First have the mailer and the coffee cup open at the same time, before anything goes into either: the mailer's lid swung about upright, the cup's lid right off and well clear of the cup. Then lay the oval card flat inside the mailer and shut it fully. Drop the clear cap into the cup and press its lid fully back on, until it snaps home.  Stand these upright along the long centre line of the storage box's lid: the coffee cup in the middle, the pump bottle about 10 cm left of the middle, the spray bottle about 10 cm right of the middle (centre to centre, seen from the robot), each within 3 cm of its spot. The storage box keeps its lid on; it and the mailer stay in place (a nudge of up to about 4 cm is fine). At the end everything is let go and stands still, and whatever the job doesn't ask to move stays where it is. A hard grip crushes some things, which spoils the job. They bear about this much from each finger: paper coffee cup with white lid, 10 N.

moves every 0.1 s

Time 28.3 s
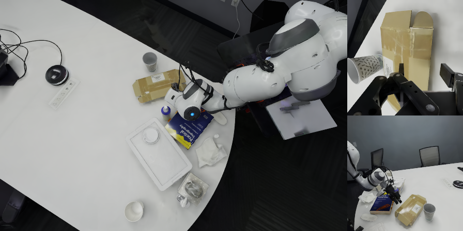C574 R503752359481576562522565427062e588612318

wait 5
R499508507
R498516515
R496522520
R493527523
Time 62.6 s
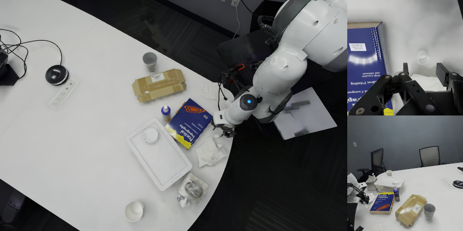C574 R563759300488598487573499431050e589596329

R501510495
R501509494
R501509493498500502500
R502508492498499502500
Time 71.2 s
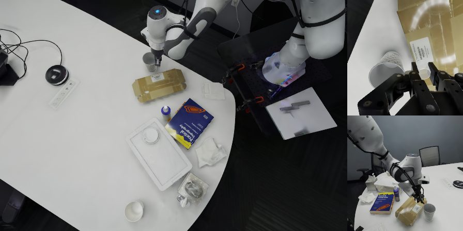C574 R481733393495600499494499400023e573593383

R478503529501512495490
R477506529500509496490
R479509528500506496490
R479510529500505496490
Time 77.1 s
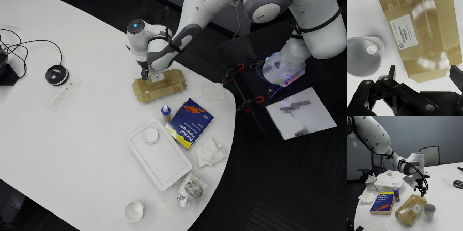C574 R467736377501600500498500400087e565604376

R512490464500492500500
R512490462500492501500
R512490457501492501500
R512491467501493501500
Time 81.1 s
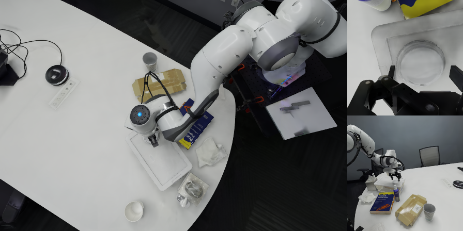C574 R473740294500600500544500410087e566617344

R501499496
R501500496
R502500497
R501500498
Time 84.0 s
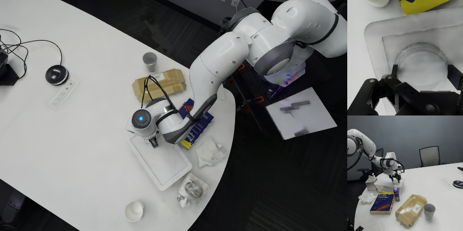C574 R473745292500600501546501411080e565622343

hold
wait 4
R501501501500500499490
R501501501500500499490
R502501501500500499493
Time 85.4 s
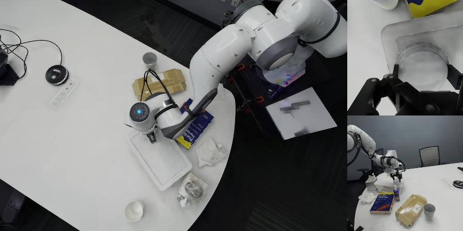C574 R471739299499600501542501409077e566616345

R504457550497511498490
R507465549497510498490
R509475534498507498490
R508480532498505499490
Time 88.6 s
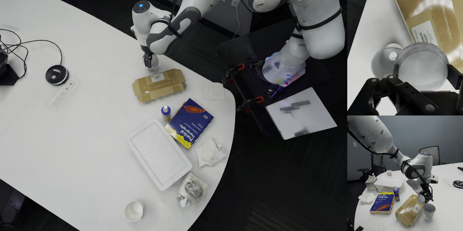C574 R471734396500600494487494401077e567601383

R487505524497504502490
R486507523497503502490
R486506522497502502490
R485504516498502502490
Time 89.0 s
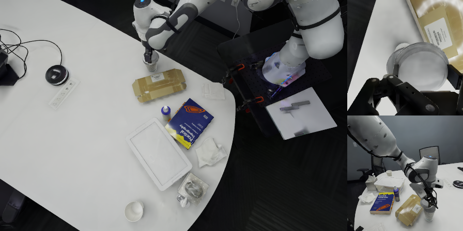C574 R471737404500600494483494402077e566603387

R485505510498501502490
R486505505498501502490
R486506502498501502490
R487505502497501502490
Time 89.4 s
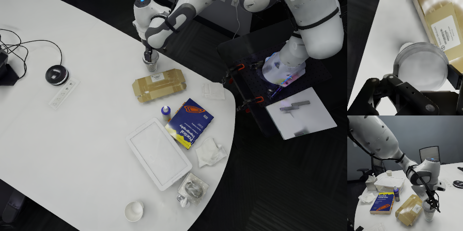C574 R471739407501600494482494402077e565606388

R486505503497501502490
R486504504498501502490
R486504503498501502490
R487502501498501502490
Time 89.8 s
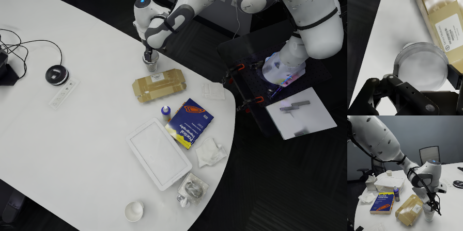C574 R471742409501600493481494402077e564608389

R487500500498500502490
R487498499498500503490
R487496498498500503490
R488495498498500502490
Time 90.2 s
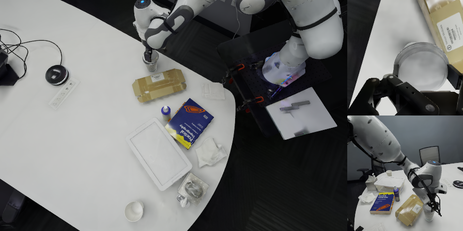C574 R470743409500600494481494402077e564609389

R488495498498500502490
R490496498
R494498497
R498500497
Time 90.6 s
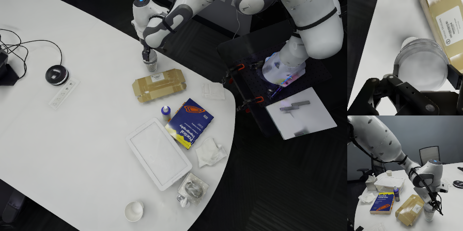C574 R467742409498600493481493402077e564609389

R500501497
R501500498
R501500498
R502499499
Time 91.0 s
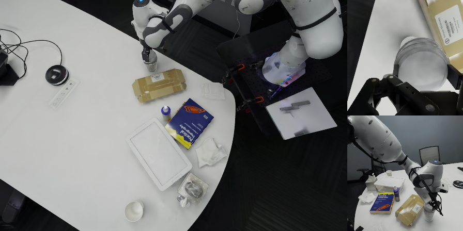C574 R467742409498600492481492402077e563610390

R502499499
R502499499
R502499500
hold
hold
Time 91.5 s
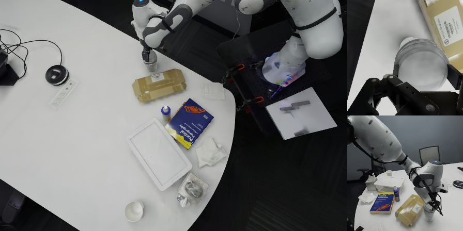C574 R467742409499600492481492402077e563610390

hold
R502501500
R503503499
R503505500
R503507500
R503509500
R502510500
R501510500
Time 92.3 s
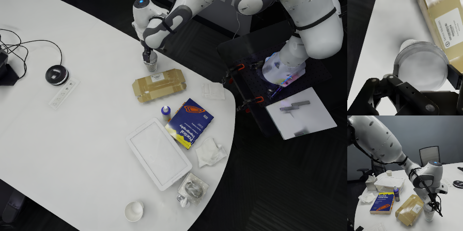C574 R468744409500600492481492402077e563611390

R500510500
R499509500
R497509500
R497509500501501502490
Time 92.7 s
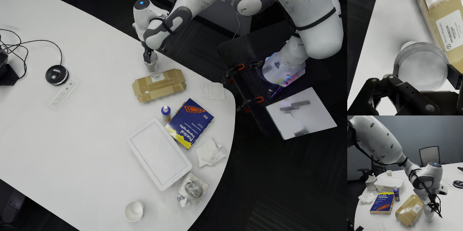C574 R469745408500600491481492402077e563611389

R497509500503501502490
R497510500504501501490
R498511499506501501490
R498512499507501501490
R498513499509501501490
R499513500510501500490
R500514501510501500490
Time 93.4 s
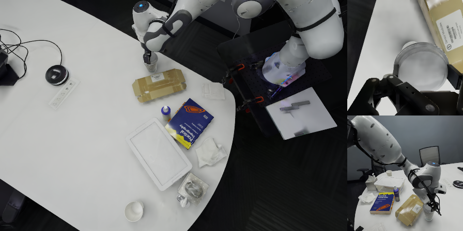C574 R469746408501600495482495402077e562612387

R500514501510501500490
R500515501510502500490
R500515502509502501490
R499511504508502501490
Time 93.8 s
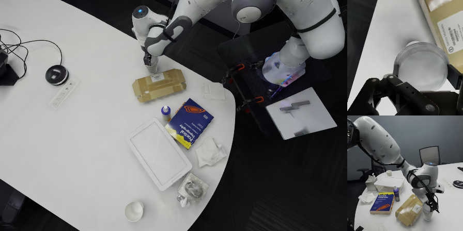C574 R469747407502600499482500402077e562613385

R498508504506502502490
R499508505506502502490
R498504505504501502490
R498499505503501502490
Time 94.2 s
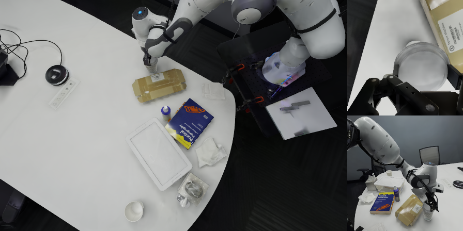C574 R469747407502600501482501402077e561613384

R499495505
R499491505500501502490
R499484505
R498477503498501501490
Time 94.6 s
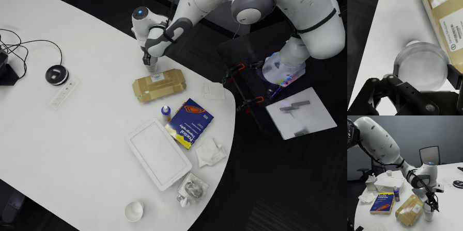C574 R468747408501600502482502402077e562613384

R494470498
R490464492
R489466488
R491471485
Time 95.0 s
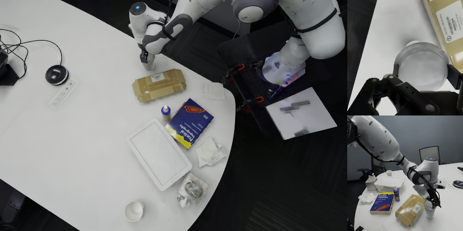C574 R464741407499600501482501402077e562611384

R493478484
R495483486
R496485488
R496486490
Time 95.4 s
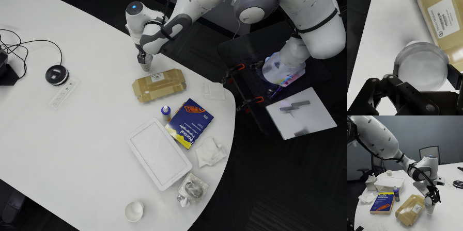C574 R462738404499600501482501402077e562610382

R496486491
R496487491
R497489492
R499490494
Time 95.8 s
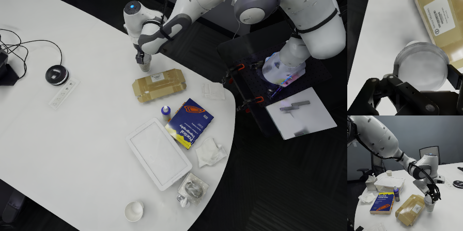C574 R461736403499600501482501402077e562610382

R500492495
R501493496
R501493496
R501493496
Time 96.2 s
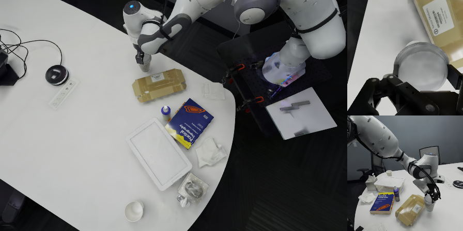C574 R461736402500600500481500402077e562610382

R501493497
R501495498
R501496499
R502497500
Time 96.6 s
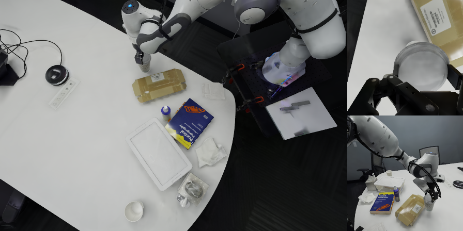C574 R460735401500600500481500402077e562610382

R502498500
R502498501
R502498501
R502499501
R502499501
R502500500
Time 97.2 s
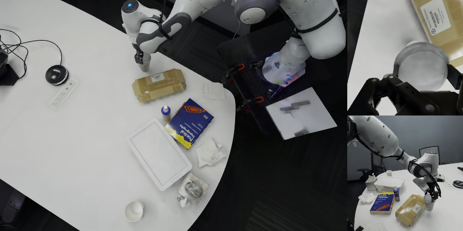C574 R460734402500600500481500402077e562610382

R502500500
R502500500
hold
hold
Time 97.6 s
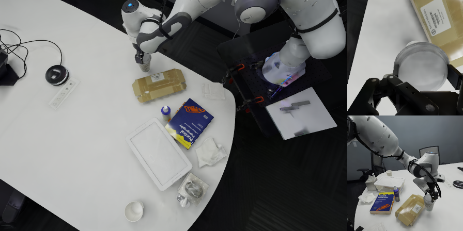C574 R461734402501600500481500402077e562610382

hold
hold
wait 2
R501490491500499501490
R503480483500497501490
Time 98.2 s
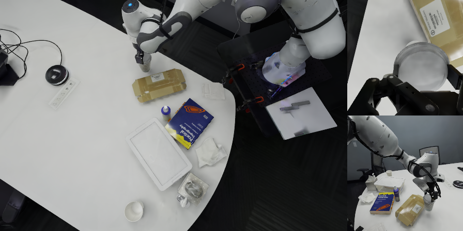C574 R461733401501600499481499402077e563609382

R505475470501496501490
R507473462501496500490
R509477460501497500490
R511481458501494499490
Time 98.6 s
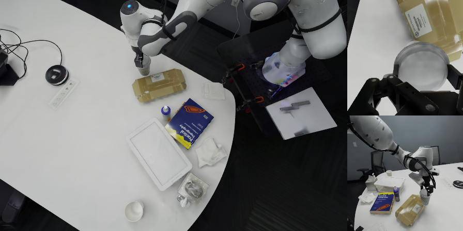C574 R461726390500600499486499401077e566603378

R513484458501491499490
R513486458501489499490
R511489469501490499490
R510489468501491500490
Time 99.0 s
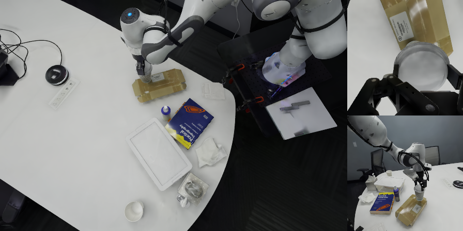C574 R464722377500600499495499400077e569598374

R510489466501491500490
R510488461501491500490
R508490468501492500490
R507490467501492500490
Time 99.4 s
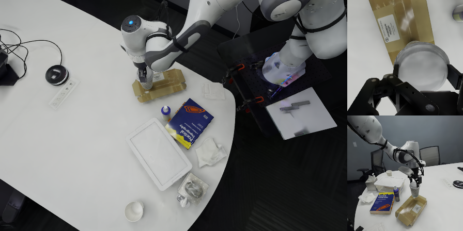C574 R466719366500600500503500400077e571595370

R508489466501493500490
R508488461500492500490
R507490469500494500490
R508490467501494500490
